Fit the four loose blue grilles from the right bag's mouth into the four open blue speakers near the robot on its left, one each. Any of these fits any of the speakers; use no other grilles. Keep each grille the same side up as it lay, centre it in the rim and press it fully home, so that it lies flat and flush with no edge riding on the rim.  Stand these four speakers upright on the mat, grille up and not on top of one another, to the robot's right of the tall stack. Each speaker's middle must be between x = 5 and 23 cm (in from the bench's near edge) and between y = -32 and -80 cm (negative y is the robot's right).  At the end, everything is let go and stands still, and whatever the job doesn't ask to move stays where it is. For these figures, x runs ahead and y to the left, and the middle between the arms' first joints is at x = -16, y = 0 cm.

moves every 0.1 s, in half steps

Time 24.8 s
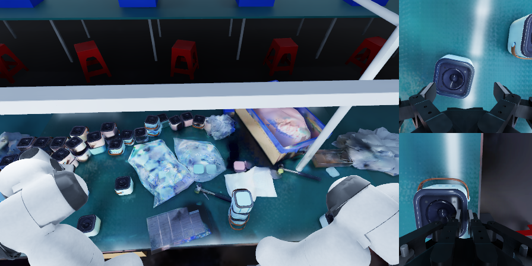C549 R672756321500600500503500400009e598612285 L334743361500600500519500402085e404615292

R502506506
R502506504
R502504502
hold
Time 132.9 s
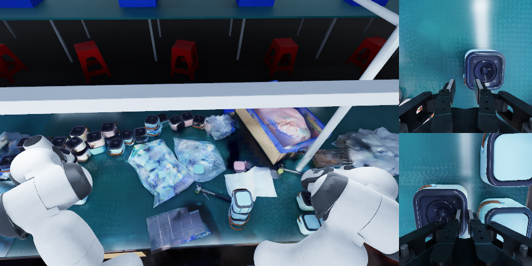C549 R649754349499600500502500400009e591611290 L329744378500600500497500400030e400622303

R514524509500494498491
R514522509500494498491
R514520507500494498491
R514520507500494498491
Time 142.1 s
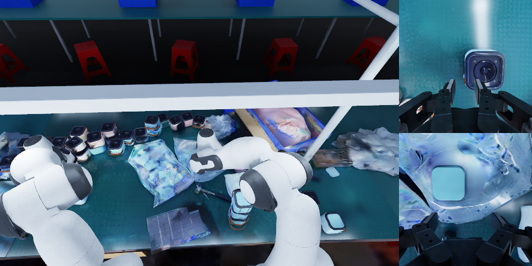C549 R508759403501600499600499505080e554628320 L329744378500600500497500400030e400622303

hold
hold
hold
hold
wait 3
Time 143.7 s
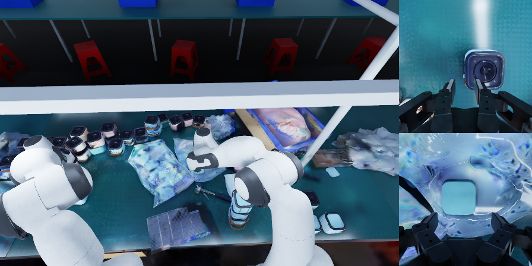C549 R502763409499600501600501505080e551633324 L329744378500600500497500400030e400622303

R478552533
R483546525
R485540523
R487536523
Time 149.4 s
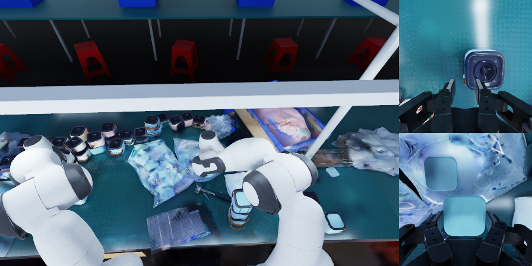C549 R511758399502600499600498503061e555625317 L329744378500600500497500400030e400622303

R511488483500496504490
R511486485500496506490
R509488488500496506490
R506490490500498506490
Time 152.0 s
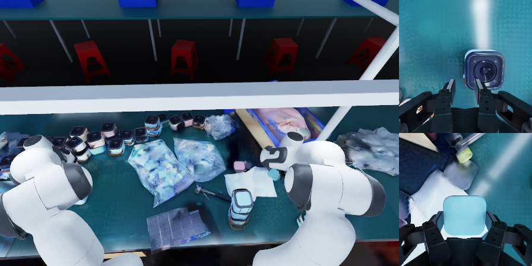C549 R614753390501600499559498419061e583616306 L329744378500600500497500400030e400622303

R720484358502592500490e549478438
R693484347502592502490e541480434
R667486344502590502490e533482436
R622488374502568500490e522486449
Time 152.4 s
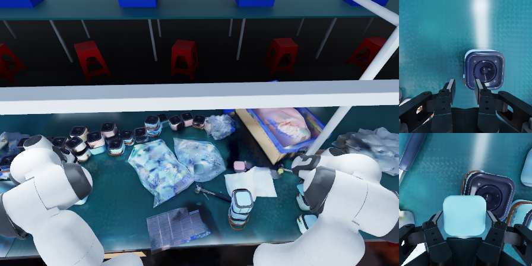C549 R646751366500600499519499402061e591613297 L329744378500600500497500400030e400622303

R563490429502542500490e509490468
R513492479502522500490
R488496511500512500490
R485498517500506498490
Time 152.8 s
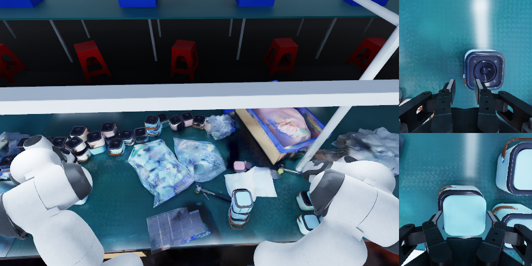C549 R652751359499600500507500400061e592612293 L329744378500600500497500400030e400622303

R489498515
R494498510
R496498508
hold
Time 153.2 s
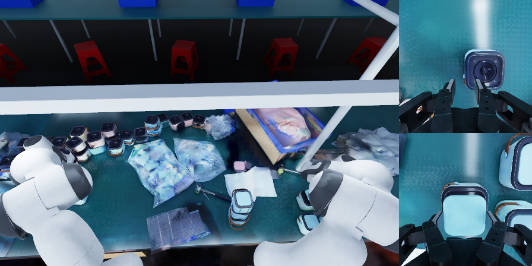C549 R650751360499600500505500400061e592612293 L329744378500600500497500400030e400622303

hold
R506498500
R506498498
R506498498
R506498498
R506498498
R506498498
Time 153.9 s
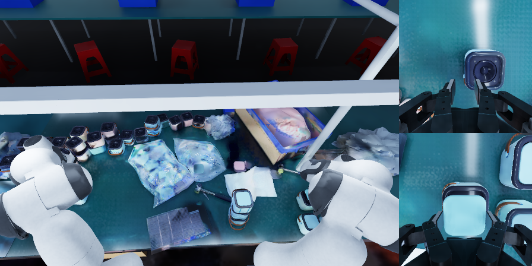C549 R650750361500600500505500400061e592612293 L329744378500600500497500400030e400622303

R506500498
R504500498
hold
hold
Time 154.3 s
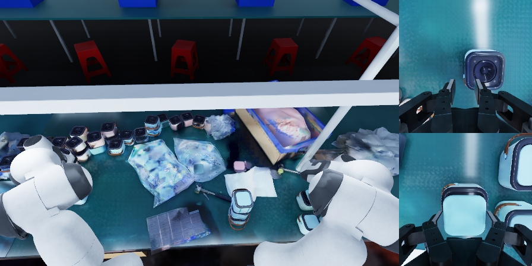C549 R650750360500600500505500400061e592612293 L329744378500600500497500400030e400622303

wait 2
R500510502 L504522498
R498516500 L506540498
R498520500 L506546496
R498524500 L506552498
R498528500 L506550502
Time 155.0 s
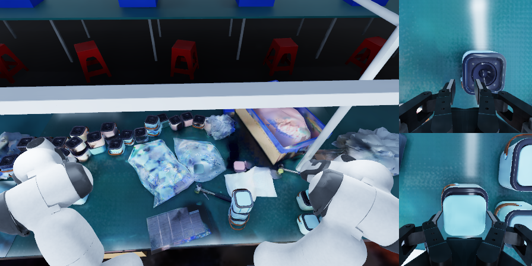C549 R651750360500600500505500400061e592612293 L329749377501600498497498400030e399624305

R496532500 L506544504504498502500
R496534500 L506538504
R496536500 L504532504506498500500
R496534500 L504524504506498500500
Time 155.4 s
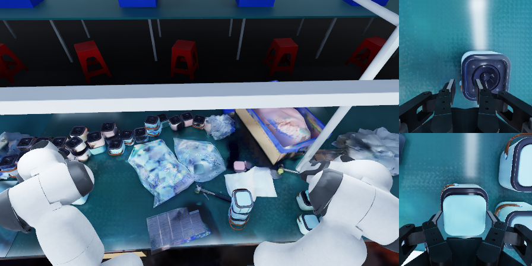C549 R651751360501600500505500400061e592613294 L329754377500600497496497400030e398626307

R496536502 L504520506506498500500
R496538502 L504518506506498500500
R496542502 L506518506506498500500
R496540502 L506516506506498500500
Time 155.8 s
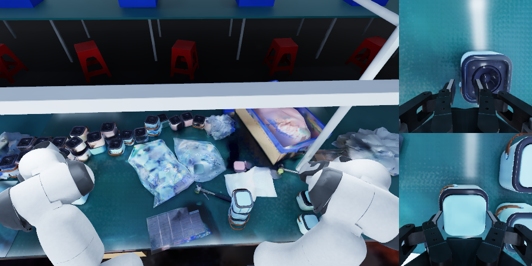C549 R651753360501600500505500400061e593613295 L329755377500600497496497400030e398627308

R494536502 L504514506508498500500
R494530504 L504512506508496500500
R494526504 L504510506508496500500
R494522504 L506508504506498500500
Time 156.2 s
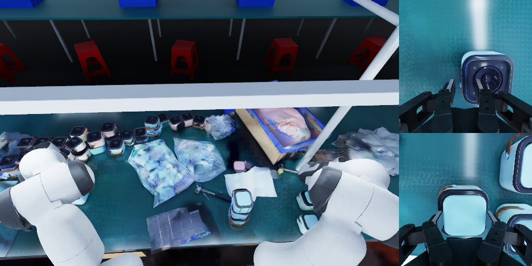C549 R651755360501600499505499400061e593614296 L329756377499600497497497400030e398627309

R494522506 L506508504506498498500
R494522504 L506508502
R494518504 L502504500
R498510502 L500502500
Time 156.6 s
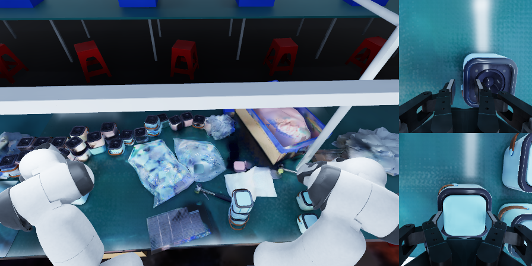C549 R650757360501600500505499400061e594614298 L330757377500600499499499400030e397627308

hold
hold
hold
hold
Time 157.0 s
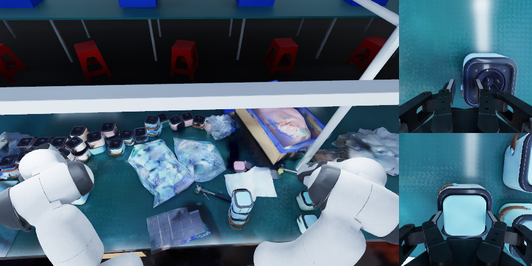C549 R650757360500600500505500400061e594615298 L330757377500600500498500400030e397627308

hold
hold
R500500500500502502515 L500498500500500500470
R500500500500502502515 L500498500500500500470
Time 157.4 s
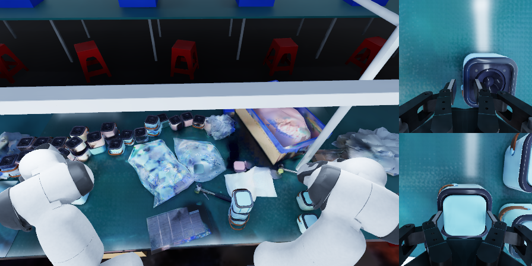C549 R650757360500600500505500400061e594615298 L330757377500600500497500400028e397627308

R500500500500502500515 L500498500500500500472
R500500502498500500508 L500500500500500500488
L500500500500500500491
R500496504 L500500500500500500491
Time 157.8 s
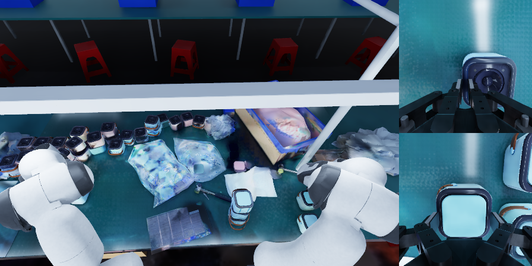C549 R650758360500600500504500400076e594615298 L330757377500600500497500400009e397627308

R502496502 L500500500500500500491
R500496500
hold
hold
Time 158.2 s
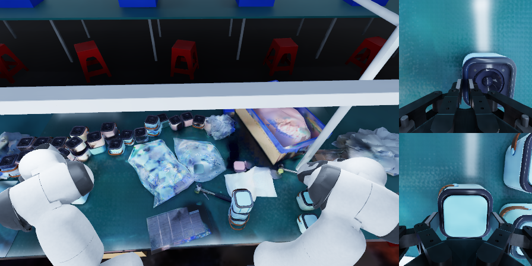C549 R650758361500600500505500400076e594615298 L330757377500600500497500400009e397627308

hold
R502478498 L500478500
R502460498 L500456500
R502460498 L500446500
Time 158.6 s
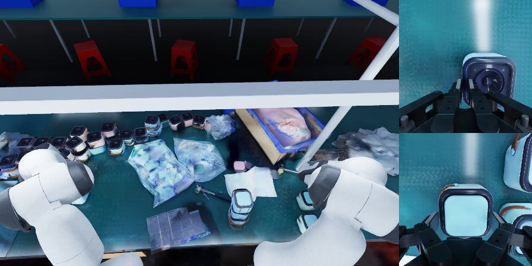C549 R650757361499600499505500400076e594615298 L330757377500600500497500400009e397627308

R502464496 L500442498
R500472492 L502444496
R497478488 L502450494
R497482486 L500456492
